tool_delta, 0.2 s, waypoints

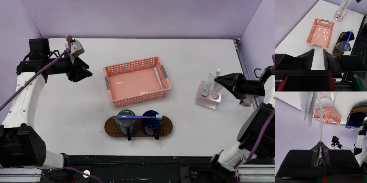R 322 733 494, -67 58 46, -46 17 -87, 6. L -203 687 518, 80 41 43, 48 0 -88, 34. Camera 952, -1 86 52, 100 1 0

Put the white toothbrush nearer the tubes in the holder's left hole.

R491507500499492506494 L500500500500500500501
